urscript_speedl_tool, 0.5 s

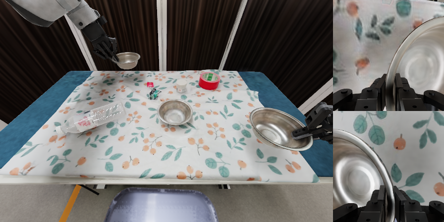R 341 262 163, -36 92 14, 85 39 -35, 7. L -254 264 593, 39 92 2, 92 -39 4, 7. Camera 384, 0 73 68, 100 0 0

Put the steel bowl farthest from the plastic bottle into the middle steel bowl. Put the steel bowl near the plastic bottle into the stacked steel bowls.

speedl(in_tool([0.001, -0.006, 0.002, 0.00, 0.00, 0.00]), a=5) # right
rq_move(254) # right
speedl(in_tool([0.001, 0.000, 0.000, 0.00, 0.00, 0.00]), a=5) # left
rq_move(254) # left
